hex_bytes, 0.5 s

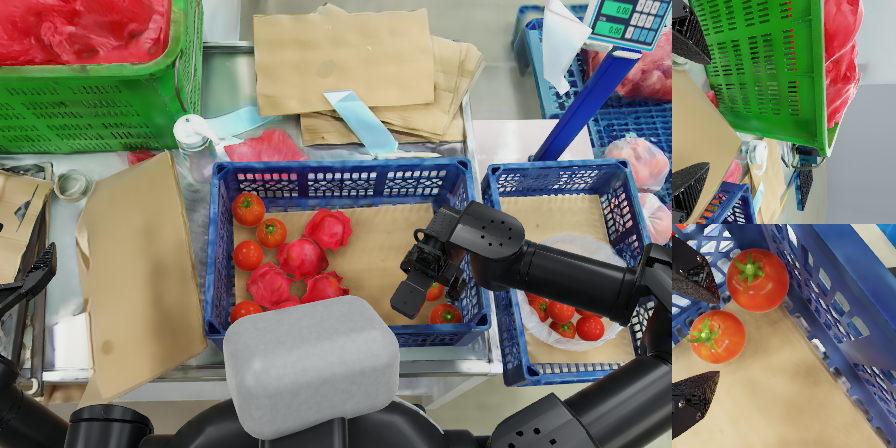R 192 1113 332, 7 100 -3, -84 7 54, 68. L -487 888 356, 33 26 91, 94 -1 -34, 92. Camera 1397, 1 92 38, 100 -1 0

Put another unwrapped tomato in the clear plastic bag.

7F68078807F87F680063A800800800800800800000
